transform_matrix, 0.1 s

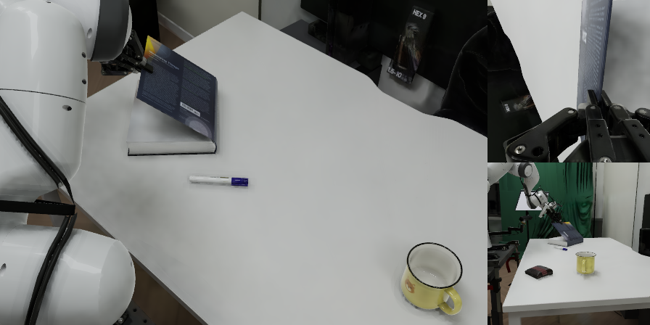R 507 475 162, 58 -50 -65, -49 42 -76, 4. Camera -60 -417 938, 48 49 -72, 71 -70 0
matrix: -0.654 -0.490 0.577 0.507 -0.757 0.422 -0.500 0.475 0.002 -0.763 -0.647 0.162; gripper: 0.004

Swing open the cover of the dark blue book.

matrix: -0.654 -0.490 0.577 0.507 -0.756 0.422 -0.500 0.475 0.001 -0.763 -0.647 0.162; gripper: 0.044
